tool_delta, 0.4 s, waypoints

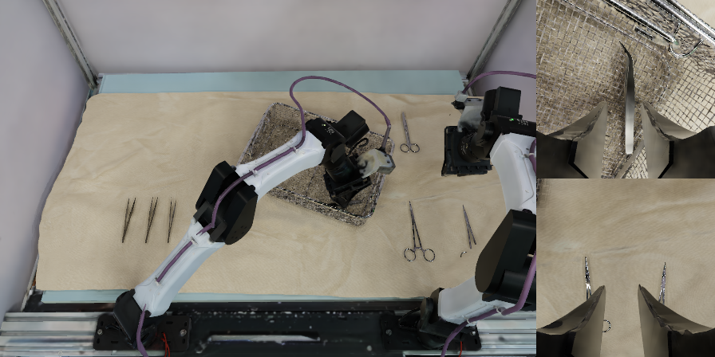R 406 794 499, -1 89 46, 100 0 0, 30. L 178 906 488, 50 86 -12, 9 -19 -98, 30. Camera 934, -1 86 52, 100 1 0

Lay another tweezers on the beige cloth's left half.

R500500500500499500501 L499501507497500499501
